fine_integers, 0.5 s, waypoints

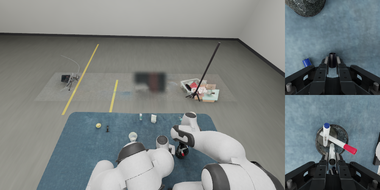R 321 -267 144, -22 -2 -97, -97 -8 23, 14. L 274 -144 23, 1 -17 -98, -99 14 -3, 14. Camera -81 51 1124, 69 1 -72, 5 -100 3
32124,-26682,14372,21791,-20102,-2270,1375,27429,-14386,2331,19858,-22870,2096,1437

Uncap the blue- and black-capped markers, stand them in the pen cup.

32502,-27058,13807,21725,-20150,-2220,7,27363,-14390,2496,19848,-22832,2116,18
